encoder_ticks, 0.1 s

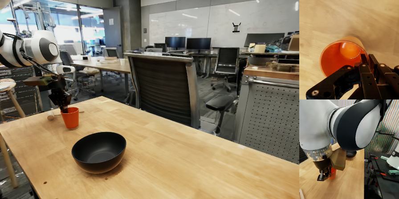R joints 18 31 16 -109 -22 135 34, 524 320 79, 3 -14 -99, -25 96 -14, 6. Camera 229 -445 389, 72 60 -33, 64 -77 0
2256,2406,2232,804,1793,3589,2435,6

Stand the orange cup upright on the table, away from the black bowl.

2256,2412,2231,804,1791,3596,2438,0
